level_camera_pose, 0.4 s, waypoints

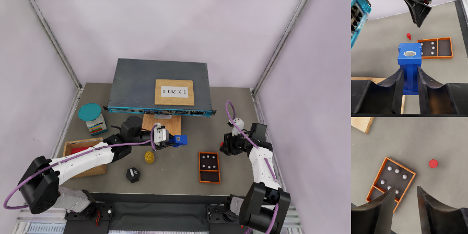R 258 842 411, -46 70 55, 87 23 43, 38. L 10 733 386, 97 22 12, 7 25 -96, 22. Camera 964, 2 82 57, 100 -3 0
R565711353454570555587523543038 L503683347597522512507525404022

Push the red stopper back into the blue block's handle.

R570723368490593537597501525038 L503683347597522512507526404000
